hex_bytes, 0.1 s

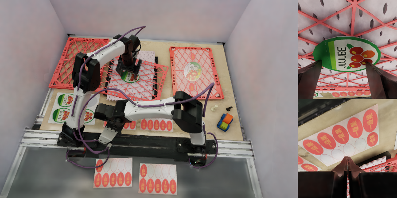R -137 792 286, -24 97 10, -90 -26 36, 0. L -102 809 574, 5 99 9, 97 -2 -23, 81. Camera 867, 2 89 46, 100 -2 0

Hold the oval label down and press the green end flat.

800800800800800800FFF80280977D8447FE800134
